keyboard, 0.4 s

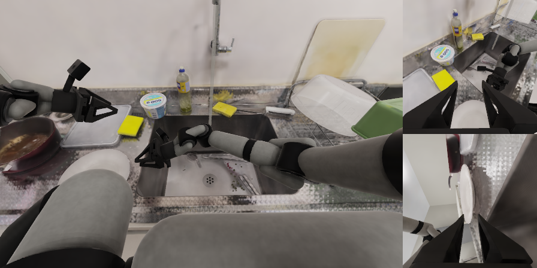R -218 476 327, -93 29 -20, 28 96 10, 27. L -280 300 404, 62 57 54, 69 -6 -72, 49. Base. Camera 795, -1 72 69, 100 1 0

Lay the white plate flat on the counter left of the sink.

R> d74 r48 w13 e9 z18
